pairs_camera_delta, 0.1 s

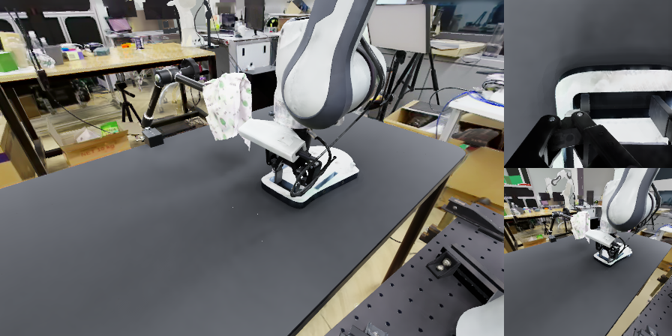R 87 43 592, 1 83 56, -68 -41 61, 62. Camera 384, -1 -83 -55

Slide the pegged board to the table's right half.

position x=+40 y=-21 z=+33 rotation rx=-0.6 ry=+2.1 rz=+1.4 grip=+1
